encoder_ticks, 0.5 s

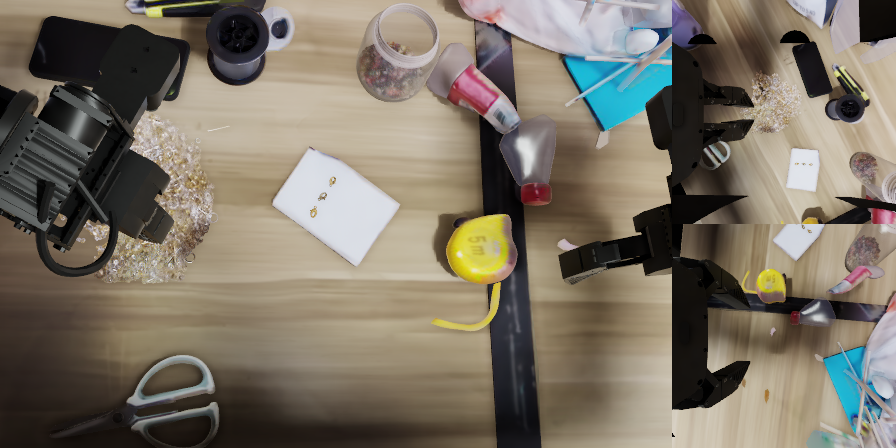R joints -77 -91 87 -110 -136 68 -47, 292 -420 71, -2 1 -100, 9 -100 -1, 100. L joints -93 44 -101 -116 157 43 71, 342 75 97, 5 -3 -100, -48 -88 0, 25. Camera 155 -5 861, 23 -15 -96, -3 -99 14
1169,1012,3038,794,498,2824,1515,100,994,2548,896,730,3837,2533,2861,25

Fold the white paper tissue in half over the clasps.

1169,1012,3038,794,498,2824,1515,100,959,2609,869,695,3829,2563,2836,26
